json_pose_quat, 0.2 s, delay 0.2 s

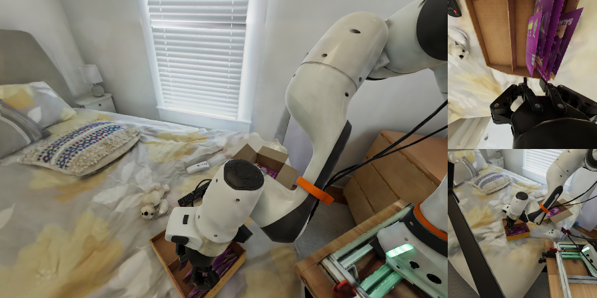R 209 615 122, 6 34 -94, -93 -32 -18, 39. Camera 26 615 624, 74 -36 -56, -42 -91 4
{"arm": {"position": [0.209, 0.615, 0.122], "rotation": [0.160, -0.809, 0.561, 0.074], "gripper": 0.039}}

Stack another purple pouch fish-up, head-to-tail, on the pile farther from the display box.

{"arm": {"position": [0.216, 0.622, 0.079], "rotation": [0.161, -0.806, 0.565, 0.075], "gripper": 0.040}}
